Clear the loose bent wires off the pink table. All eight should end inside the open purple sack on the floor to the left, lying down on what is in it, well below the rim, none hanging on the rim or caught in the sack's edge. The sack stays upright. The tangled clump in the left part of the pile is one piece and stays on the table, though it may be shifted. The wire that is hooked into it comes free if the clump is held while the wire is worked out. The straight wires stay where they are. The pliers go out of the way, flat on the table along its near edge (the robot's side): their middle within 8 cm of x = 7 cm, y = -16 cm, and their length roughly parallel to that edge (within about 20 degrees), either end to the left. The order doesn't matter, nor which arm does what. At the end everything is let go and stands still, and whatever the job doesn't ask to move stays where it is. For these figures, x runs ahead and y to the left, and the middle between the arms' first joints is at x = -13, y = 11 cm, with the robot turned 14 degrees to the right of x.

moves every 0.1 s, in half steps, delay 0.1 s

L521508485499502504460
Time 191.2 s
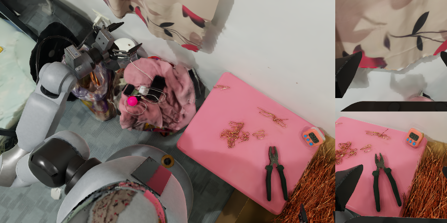C580 R615699209519559579597503475099e529671099 L476699353574526562564504423099e377713235

L543516472497504506460
L579522446496510510460e471476534
L599530432494512514473e464470557
L609534420494514514485
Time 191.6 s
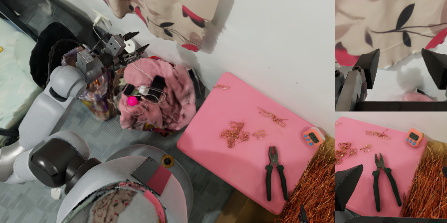C580 R615699209519559579597503475099e529671099 L487704347573532560562505421052e375711241

L609532422494514514494
L610530424494514514500e484464644
L607532424497514514500
L606536422496514515500
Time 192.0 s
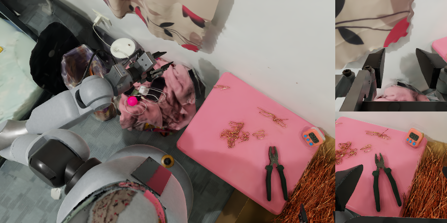C580 R615699209519559579597503475099e529671099 L508711332574543552555508417043e374706264

L604536424493514515500e571464688
L601536429496514515500e602476668
L603536434497512514500
L603536431497512514500
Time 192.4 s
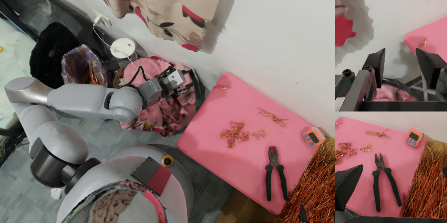C580 R615699209519559579597503475099e529671099 L530719316573553543546508412043e390701298

L599538426496514515500e651498590
L592540425493516521500e656472586
L587542421491518528500
L582540421491520531500
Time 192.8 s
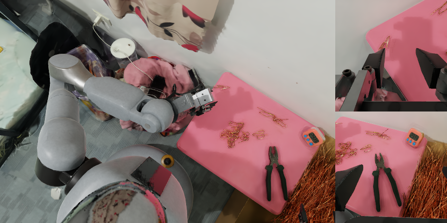C580 R615699209519559579597503475099e529671099 L549728298568566531535508407043e421699316

L578544416490522532500e656430546
L573544420491522531500e651418532
L572544422491522531500
L562540432491518528500
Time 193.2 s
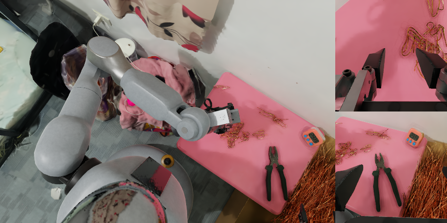C580 R615699209519559579597503475099e529671099 L565737278555583513516505401043e454687324

L556534446493514524500e613414493
L540526467495508518500e582422493
L530516485498504513500
L514510495500502506500
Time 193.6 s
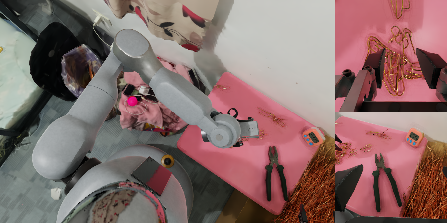C580 R615699209519559579597503475099e529671099 L574743265542591502505500400043e475674322

L506504500e510484499
L500502503e503484503
hold
hold
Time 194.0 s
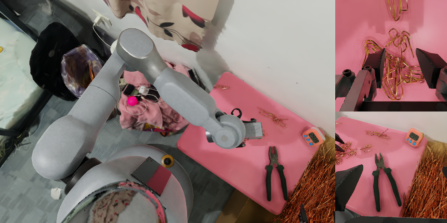C580 R615699209519559579597503475099e529671099 L575744265540591502504501400042e477671322

hold
L499514496500500500471
L496526493500500500471
L499534493499502501480e511476500
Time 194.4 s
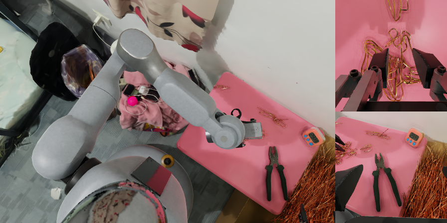C580 R615699209519559579597503475099e529671099 L575745265541591503504501400026e478671322

L504534496499500501495e518462499
L508522509
L504518504
L504510501e516464499
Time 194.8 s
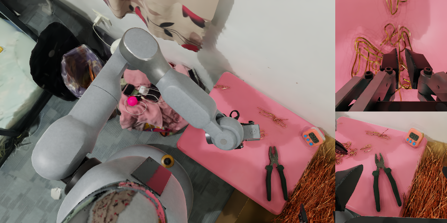C580 R615699209519559579597503475099e529671099 L576751264540592502504500400014e480667321

L501508499e518452499
L504498507
L501500504
hold
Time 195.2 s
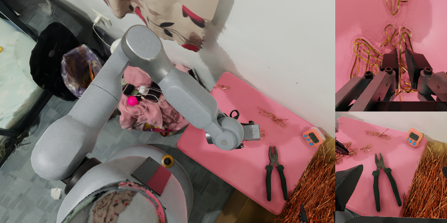C580 R615699209519559579597503475099e529671099 L576752264540592502504500400014e482662321

hold
hold
L500500500500500500486
L500500500500500500486
L500500500500500500494
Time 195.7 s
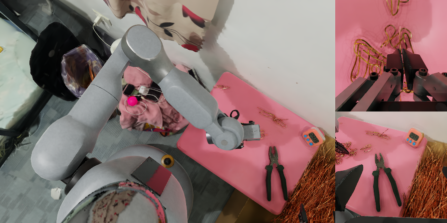C580 R615699209519559579597503475099e529671099 L576752264540592502504500400004e482662321

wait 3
L500498503
L500496506
L498492510e501468504
L497488514e501458504
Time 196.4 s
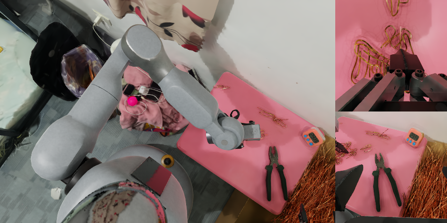C580 R615699209519559579597503475099e529671099 L576752264540592502504500400001e482661321

L497474517
L494468511
L487454515500498497500
L477444517499494496500e469452517
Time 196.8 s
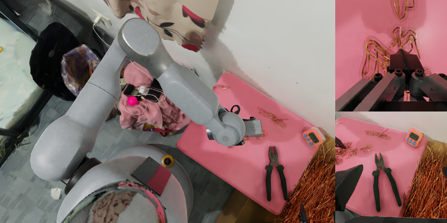C580 R615699209519559579597503475099e529671099 L576746267540592502505500400001e479654323

L452458528490478490500e432474533
L429476541485464484500
L412494541480458483500
L415496530480460483500
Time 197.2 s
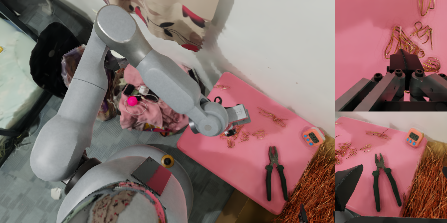C580 R615699209519559579597503475099e529671099 L566739276548588505526491404001e464652329

L413496531480460483500
L415496533480460483500e366556508
L429498524485468487500e390552498
L449498513487476490500
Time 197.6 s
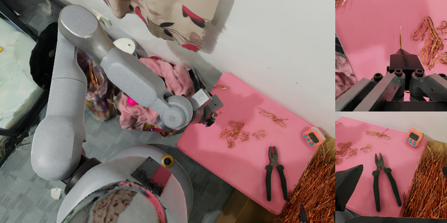C580 R615699209519559579597503475099e529671099 L551738285556582509549476416001e441659333

L476496504494490494500
L492498497
L499498496
hold
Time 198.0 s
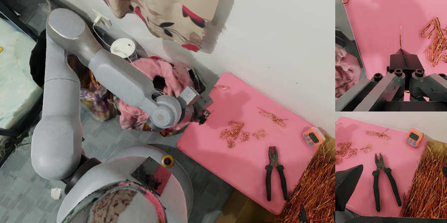C580 R615699209519559579597503475099e529671099 L545738287559580511556469423001e431663333

hold
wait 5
L480500514494486494500
L463498528489474489500
L434506539482460487500
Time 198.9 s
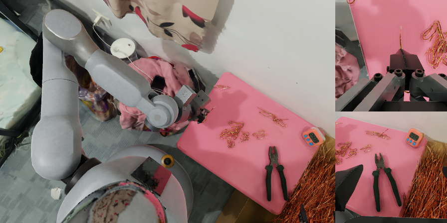C580 R615699209519559579597503475099e529671099 L542738289560579513560465428001e425664331

L417512547479450484500
L395528555482450495500e375522452
L382538559484454507500e385512447
L383542563487458507500
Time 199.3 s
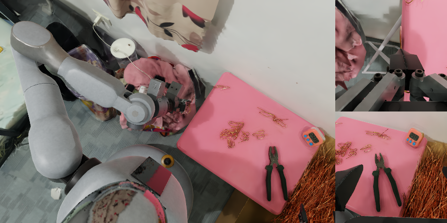C580 R615699209519559579597503475099e529671099 L527741299560576523576454454001e405667325

L384546565489464505500
L383552563489464508500
L383556566489460508500
L382558568489458508500
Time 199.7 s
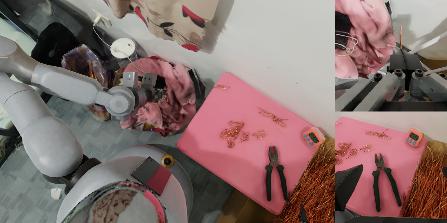C580 R615699209519559579597503475099e529671099 L500751314547582532588455485001e382662312

L377560566487456510500
L377560563489456511500
L376560565489456511500
L375562560493470513500
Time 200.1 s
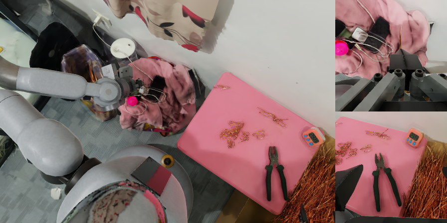C580 R615699209519559579597503475099e529671099 L475762327531588536590461518001e372656303

L372562563497482517500
L369564555495486518500
L369562555497486517500
L365564550497486517500
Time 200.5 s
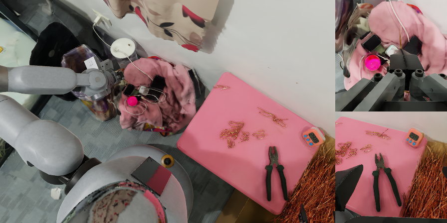C580 R615699209519559579597503475099e529671099 L450775338517592536591471531001e367652298

L366564549497486517500
L365564550497486517500
L365566550497486517500
L371576548497486517500
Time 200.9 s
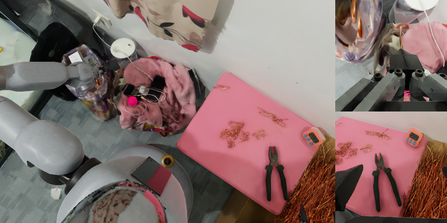C580 R615699209519559579597503475099e529671099 L424787347503594534590482539001e367652297

L381584544497488517500
L389598541497488517500
L395608541497488517500e528576523
L410618537498494513500e530594513
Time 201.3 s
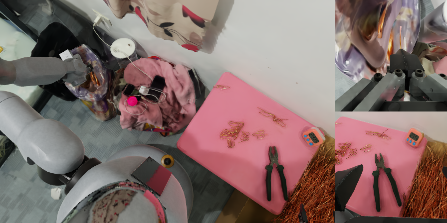C580 R615699209519559579597503475099e529671099 L403805355491594532588493547001e372659302

L413634534500494508500e537608509
L422640523497496508500
L439634529500498508500
L456624526501498507500
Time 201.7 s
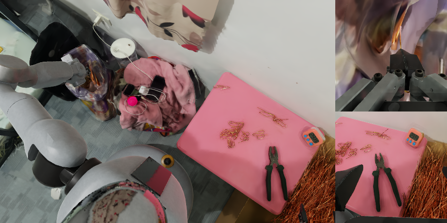C580 R615699209519559579597503475099e529671099 L392833360487595529588497548001e381681305

L457614519501498507500
L460588522503498506500e566606470
L462570518501498507500e566594464
L464546515501494504500
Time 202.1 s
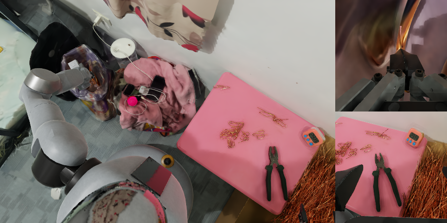C580 R615699209519559579597503475099e529671099 L388856362486595528588499547001e395703302

L473528515501496504500
L477510514
L487500510
L494498506
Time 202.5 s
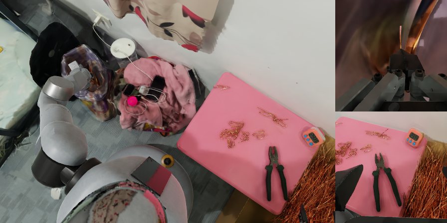C580 R615699209519559579597503475099e529671099 L385862363483594528587501549001e404712298

hold
hold
hold
hold
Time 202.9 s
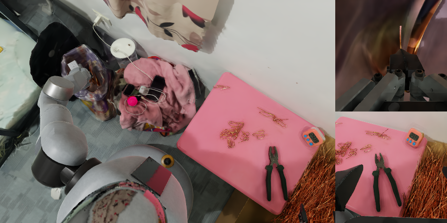C580 R615699209519559579597503475099e529671099 L384861364483594529587501549001e404712298

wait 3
R494522511492496500487 L500498500501500499530
R488546520484492501487 L501496499501500499530
R475578538475484502491e565432492 L500482497500500500523
R472602546467482504500e591414498 L503470497500500500506
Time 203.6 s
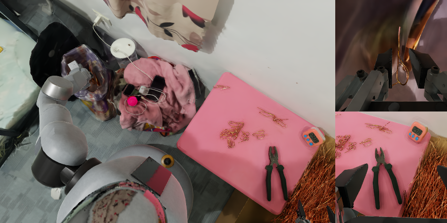C580 R615705211516565575598501478087e534667099 L384860364483594529587501549027e402710299

R464614549465478507500 L513440493
R465614545463478505500 L527418488500500494500
R473600538469482502500e617448540 L538390485500500492500
R477584531473484504500e605450545 L548378475500502492500
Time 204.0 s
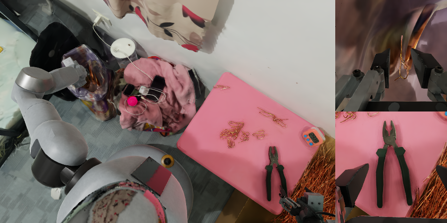C580 R609727221506581558600499492087e556655102 L383845364482594530587501550030e388695302

R483564517480488503500 L560372473500502492500e424388488
R490544513487492501500 L567374468500502492500e437398481
R497524503493498501500 L581380466500502492500
R500508500e514482509 L583382464502504493500
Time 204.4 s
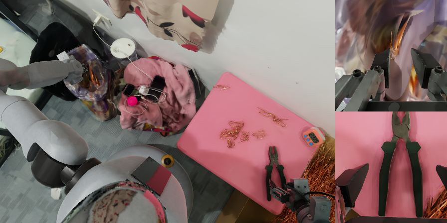C580 R606738225501588548600499500087e570649109 L390819360484594531587498550030e373672301

Re506480503 L601392460502508487500
L605398459502512482500
L614410456502514482500
L619418456503514483500
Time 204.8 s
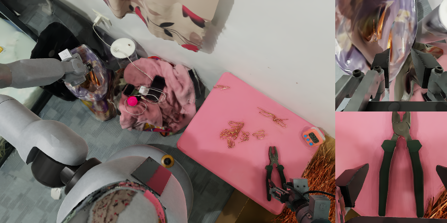C580 R606739225500588547600500500087e571647110 L408797353494594533589490545030e368656298

L629428452503514483500
L628434454503512483500
L629438452503512483500
L625436454503512483500
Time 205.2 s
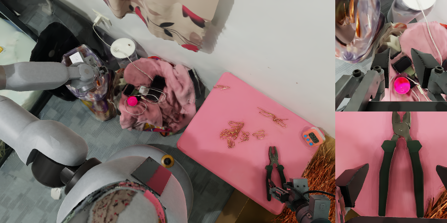C580 R606739225500588547600500500087e571647110 L432783345507593536590479537030e367651297

L628438451503512483500
L629440450503512483500
L628440445503512483500
L625438445504512485500
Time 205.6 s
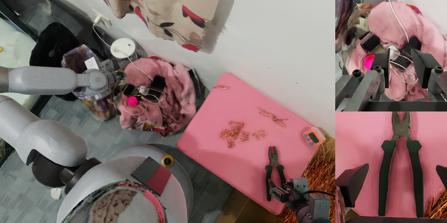C580 R606739225500588547600500500087e571647110 L457771336520591537590468529030e368654298

L625438440506526486500
L624438438509540489500
L618442438511544492500e518568505
L618442435511542489500e523582503
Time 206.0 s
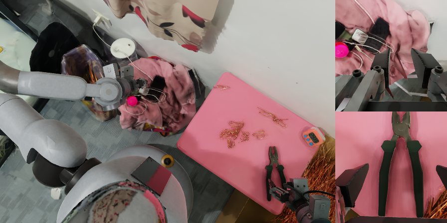C580 R606739225500588547600500500087e571647110 L482760325535586536592460507030e372665301

L613446430510540487500
L614444431511542489500
L614448428511544492500
L616452427511544492500
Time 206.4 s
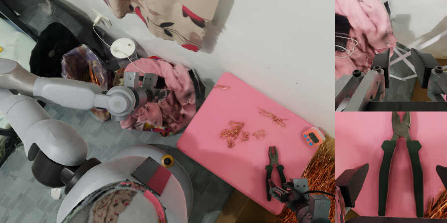C580 R606739225500588547600500500087e571647110 L506749311551581530586455475030e380681304

L614462425513542490500
L611468425511542489500e583586505
L609480422510540504500e627594510
L609486428511536517500
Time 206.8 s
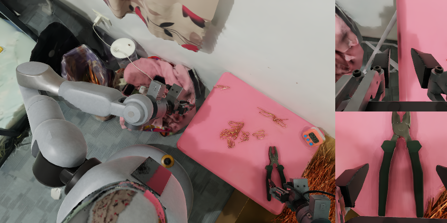C580 R606739225500588547600500500087e571647110 L530742295562576518570455445030e399698307

L616488424510538519500
L611498428511536520500
L609508428511536520500
L609514425511536520500e675464514
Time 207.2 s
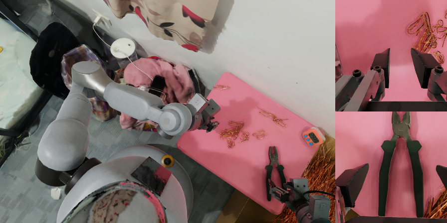C580 R606739225500588547600500500087e571647110 L553740277555583507556469423030e437708311

L594516439511528520500e651446512
L580514453511524517500
L554514470507518513500
L537510481503510509500e558452508
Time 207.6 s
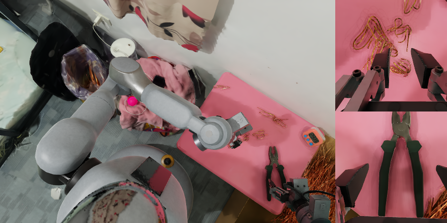C580 R606739225500588547600500500087e571647110 L571742263545589502541481411030e466701312

L518506493e531458515
L507500504
hold
hold
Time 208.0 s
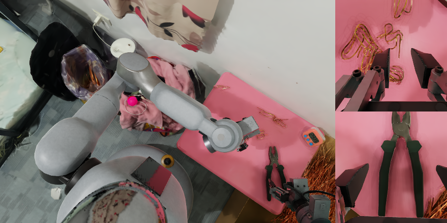C580 R606739225500588547600500500087e572647110 L575743261543590501539483409030e473696313

hold
R501520510 L506516500500500500488
R504542518500498500500 L511532500500502500488
R500554520 L511540500501502501491e508476511
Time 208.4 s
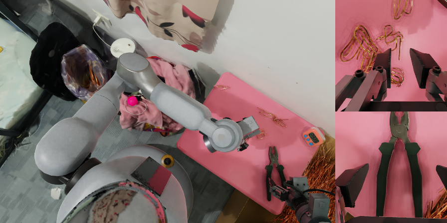C580 R607740226501588548600499499087e573647110 L576744262543590501539483409027e473696313

R500556517 L513538499e513464516
R497544511 L511526503
R496534507 L507522502
R499522504 L504512499e510466513
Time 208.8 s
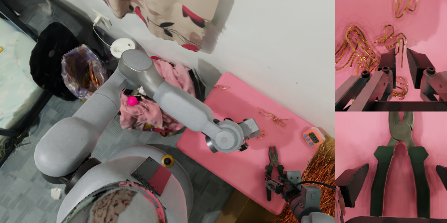C580 R607751231500588547600499501087e580647116 L578752262543590502538484409018e475691315

R499514501 L501508499e512456519
R499508499 L501504504
R499504499
hold
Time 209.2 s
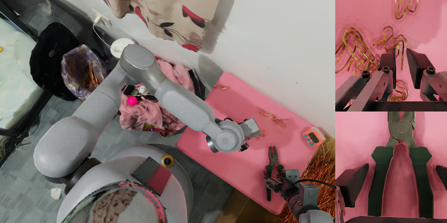C580 R607753231500588547600499501087e582647118 L579753262543590502538484409018e476687316

hold
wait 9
R500500500500498500460 L499502499500500500482
R500500500500498500460 L499502499500500500482
R501500499500500500460 L499500499499500501491
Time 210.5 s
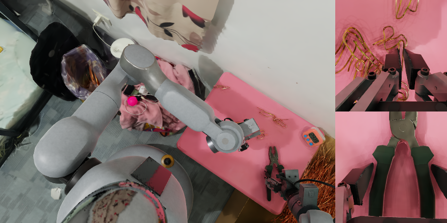C580 R607753231500588547600500501066e582647118 L579753262543590502538484409008e476687316

R500500500500500500460 L499500499499500501493
R499500499500500500460 L499500499500500500493
R499500499500500500460 L499500499500500500493
R499500499500500500460
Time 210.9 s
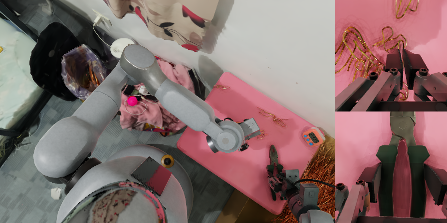C580 R607753231500588547600500501052e582647118 L579753262543590501538483409007e477687316

R499494499
R499488499
R501466501
R503446506 Le507472510
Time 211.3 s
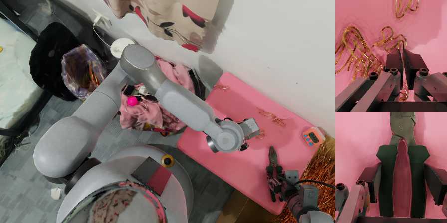C580 R606752230499589546600501501052e581647117 L579753262543590502538484409007e477686316

R505436511 Le508468511
R503436511
R505458511
R504480510
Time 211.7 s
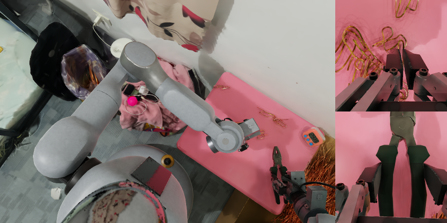C580 R606742230499589546600501501052e578648114 L579753261543590501538483409007e477684317

R503492506
R503492506
R503494506
R503492506
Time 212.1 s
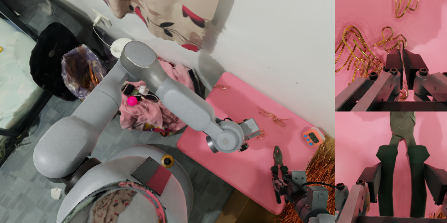C580 R606741230499589547600500501052e577648114 L579753261543590501538483409007e477683317

R501494504
R503496503
hold
hold
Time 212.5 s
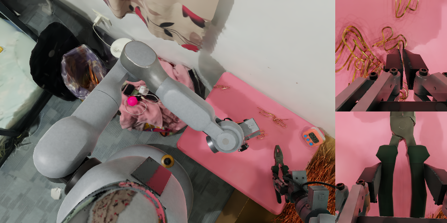C580 R607741231500588547600500501052e577648114 L579753261543590501538483409007e478683318

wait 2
R489500500500492500490 L500490500
R477500502500484500490 L500482500
R452502502499470501490 L500458503
R431502506499458501490 L500438506
R424500507499454501490 L474432528497490491493e460464533
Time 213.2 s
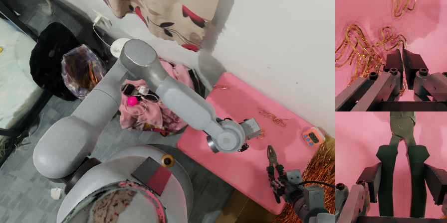C580 R600740231492588546598499518052e578647115 L578749261542591501538484409007e476681319

R425500506500454500490 L444438549495478486493e420472547
R425502506501454501490 L413460565493470482493
R424502505499454501490 L396478565490470479493
R425502506499454501490 L386492566489468477493
